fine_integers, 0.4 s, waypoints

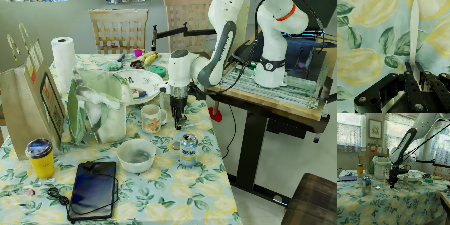R 540 -252 13, 1 1 -100, 64 77 1, 12. Camera 1551 262 830, -73 -41 -55, -49 87 1
53997,-25249,1278,10704,29508,127,1203

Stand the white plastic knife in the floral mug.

53903,-28062,16477,14604,25944,-1409,10
